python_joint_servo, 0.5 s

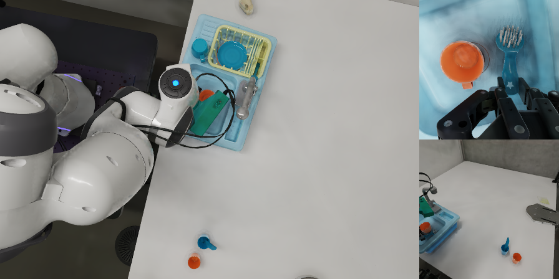R joints -48 36 40 -151 -90 157 -77, 333 70 86, -1 0 -100, -42 -91 0, 26. Camera 434 -72 1053, -1 6 -100, 98 20 0
arm.servo_j([-0.835, 0.635, 0.705, -2.629, -1.568, 2.746, -1.344])
arm.gripper.move(0.026)

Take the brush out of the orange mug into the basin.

arm.servo_j([-0.838, 0.623, 0.712, -2.638, -1.558, 2.748, -1.349])
arm.gripper.move(0.041)
